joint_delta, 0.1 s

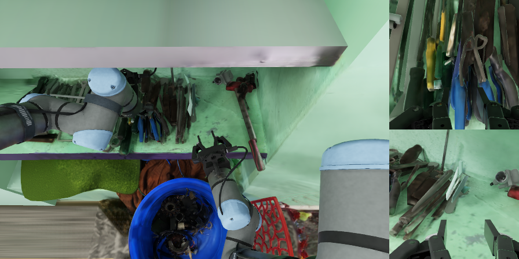R joints -16 -134 -123 43 36 16, 493 -29 83, 91 23 -33, 31 -93 20, 47. L joints -105 -108 -111 -34 96 -22, 561 220 102, 30 3 -95, 13 -99 1, 33. Camera 148 2 756, 48 1 -87, 4 -100 0

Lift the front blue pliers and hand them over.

R476484509587490393499 L500500500500500500499
